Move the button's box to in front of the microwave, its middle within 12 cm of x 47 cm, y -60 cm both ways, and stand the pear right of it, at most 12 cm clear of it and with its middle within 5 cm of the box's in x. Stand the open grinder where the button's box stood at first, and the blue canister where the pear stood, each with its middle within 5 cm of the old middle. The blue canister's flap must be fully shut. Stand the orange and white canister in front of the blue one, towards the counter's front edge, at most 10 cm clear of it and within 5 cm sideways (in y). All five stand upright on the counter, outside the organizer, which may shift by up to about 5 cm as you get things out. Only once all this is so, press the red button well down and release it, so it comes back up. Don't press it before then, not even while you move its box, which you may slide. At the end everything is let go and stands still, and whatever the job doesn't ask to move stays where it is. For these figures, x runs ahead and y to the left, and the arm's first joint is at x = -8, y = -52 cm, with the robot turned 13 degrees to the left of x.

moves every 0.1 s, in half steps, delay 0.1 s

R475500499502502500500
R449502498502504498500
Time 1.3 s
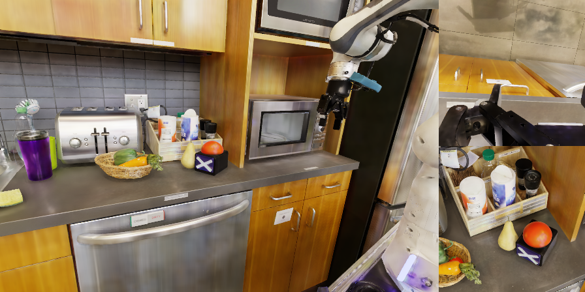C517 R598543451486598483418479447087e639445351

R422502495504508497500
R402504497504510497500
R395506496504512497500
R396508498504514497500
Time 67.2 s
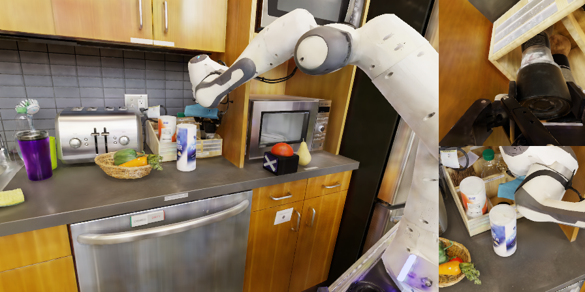C517 R493561521514584552404500527057e568481405

R504502499
R504502499
R504502499
R502478498
R501454496
R499426494
R498398492
R500376488
R499364486
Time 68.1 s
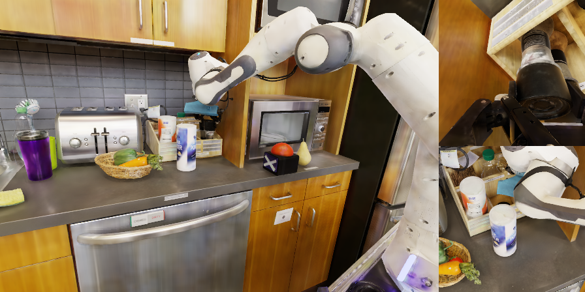C517 R492556522513584552403499526057e568480405

R502372481
R502384479
R502418481
R505444483
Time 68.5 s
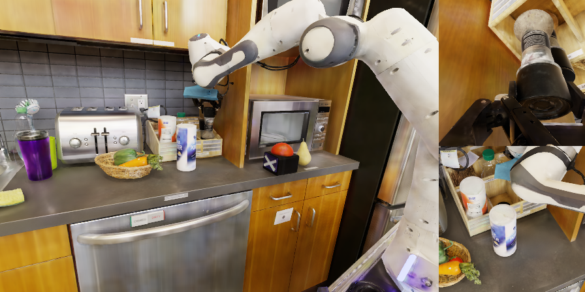C517 R491542521513584553403498526057e570477404

R506466487
R506474487
R506474489
R506474489
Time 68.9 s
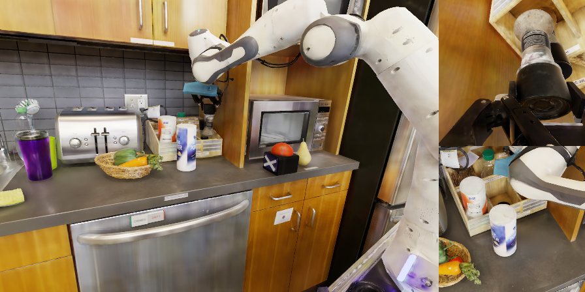C517 R491539521513584553404499526057e570477403

R504474489
R502480491
R503486493
R504494497
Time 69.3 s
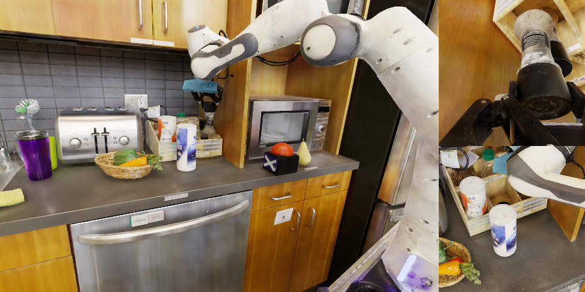C517 R492536520515584552404500527057e570476403

hold
R502504502
R502504502
R502504502
R502504502
R502504502
R502504502
R502504502
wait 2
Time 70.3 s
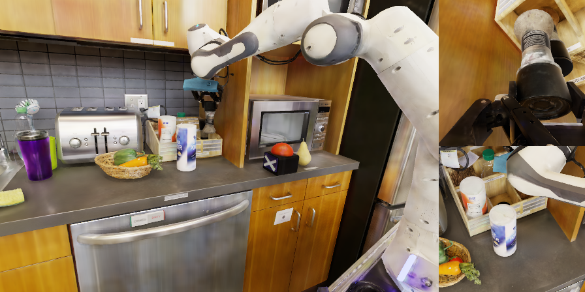C517 R492536519515584552404501527057e570476403

hold
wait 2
R506498477502496502490
R513498453502492502490
R522498426502488500490
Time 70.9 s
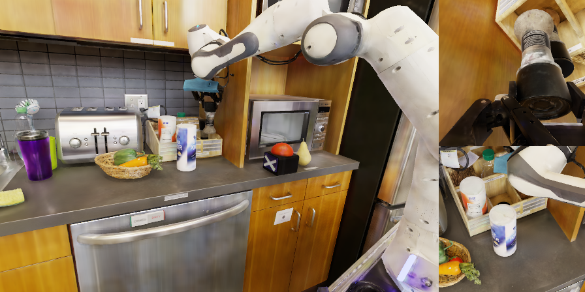C517 R492537519514584552403500526057e571475402

R533492408502486500490
R539490397502486500490
R544492392502486502490
R544500392504484501490
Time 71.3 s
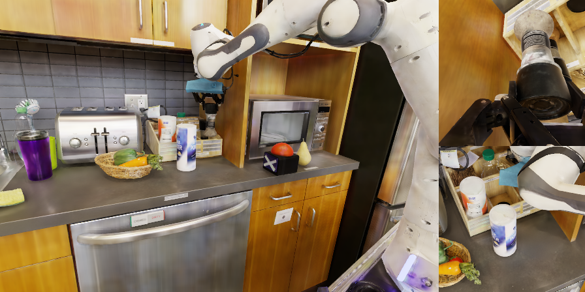C517 R494537508511585552402501519057e576466395

R542508392504482501490
R535520396504478501490
R529528399503476504490
R521538406503472504490
